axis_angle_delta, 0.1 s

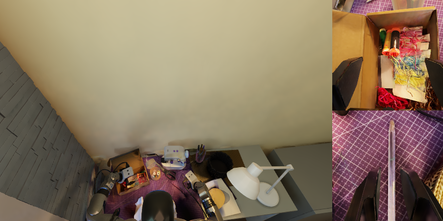R 298 -167 19, 50 34 -80, 59 -81 3, 22. L 326 200 103, 37 -54 -76, -92 -34 -20, 72. Camera -88 -34 1122, 69 0 -72, -3 -100 -3

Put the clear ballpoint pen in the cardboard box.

right position: -0.1 -0.2 -0.7; rotation: -0.55 0.76 -0.34 0.4; gripper: 2.1
left position: 0.0 0.0 0.0; rotation: 0.81 -0.57 0.15 0.1; gripper: 7.3
